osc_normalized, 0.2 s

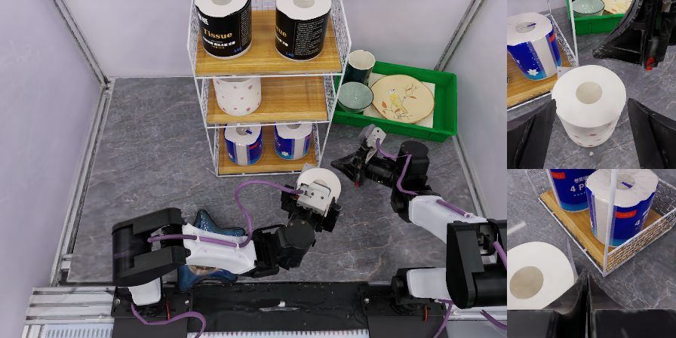R 319 -161 136, 55 81 -18, 82 -57 -6, 0. L 216 -97 166, 90 -42 -9, -42 -91 1, 75. Camera -155 24 956, 49 3 -87, 0 -100 -3

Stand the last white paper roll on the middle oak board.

[-0.003, -0.005, -0.189, 0.000, 0.000, 0.000, 0.99, -0.009, 0.006, -0.193, 0.005, 0.001, -0.001, -0.81]
